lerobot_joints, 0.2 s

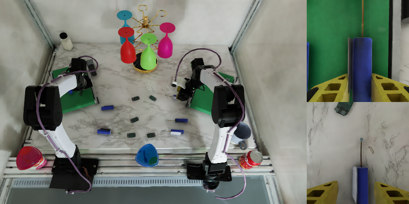R joints 10 115 83 -50 -28 -71, 388 -165 58, 6 49 -87, 99 -13 -1, 40. L joints 3 102 63 -23 -12 -20, 414 351 54, 45 22 -87, 42 -91 -1, 22. Camera -175 -30 946, 49 0 -87, 4 -100 3
{"right_j1.pos": 9.9, "right_j2.pos": 115.0, "right_j3.pos": 82.8, "right_j4.pos": -49.5, "right_j5.pos": -28.4, "right_j6.pos": -71.0, "right_grip.pos": 43, "left_j1.pos": 3.0, "left_j2.pos": 102.3, "left_j3.pos": 62.8, "left_j4.pos": -22.7, "left_j5.pos": -12.4, "left_j6.pos": -20.0, "left_grip.pos": 24}

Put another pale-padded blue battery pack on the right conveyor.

{"right_j1.pos": 9.9, "right_j2.pos": 115.0, "right_j3.pos": 82.8, "right_j4.pos": -49.5, "right_j5.pos": -28.4, "right_j6.pos": -71.0, "right_grip.pos": 43, "left_j1.pos": 2.9, "left_j2.pos": 102.4, "left_j3.pos": 62.6, "left_j4.pos": -22.9, "left_j5.pos": -12.1, "left_j6.pos": -19.8, "left_grip.pos": 0}
